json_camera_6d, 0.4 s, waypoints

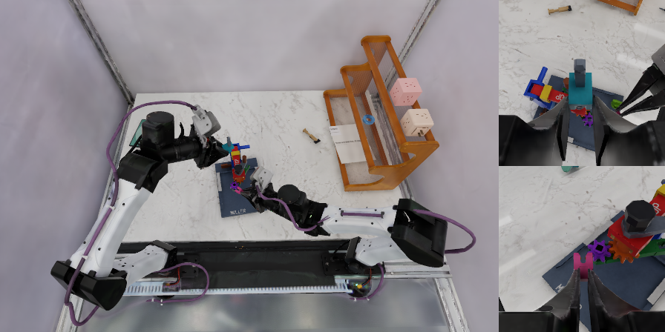R -15 83 870, -81 -36 45, 55 -73 41, 7. L -73 -47 752, 83 -22 51, 46 78 -42, 20. Camera 953, -1 -50 -87
{"right": {"position": [-0.015, 0.083, 0.870], "rotation": [-0.181, -0.584, -0.791, 0.553, -0.726, 0.409], "gripper": 0.007}, "left": {"position": [-0.073, -0.047, 0.752], "rotation": [0.306, -0.586, -0.750, 0.462, 0.781, -0.421], "gripper": 0.020}}

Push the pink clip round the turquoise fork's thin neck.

{"right": {"position": [-0.007, 0.079, 0.906], "rotation": [-0.247, -0.598, -0.762, 0.552, -0.734, 0.397], "gripper": 0.000}, "left": {"position": [-0.073, -0.047, 0.752], "rotation": [0.306, -0.586, -0.750, 0.463, 0.780, -0.420], "gripper": 0.000}}
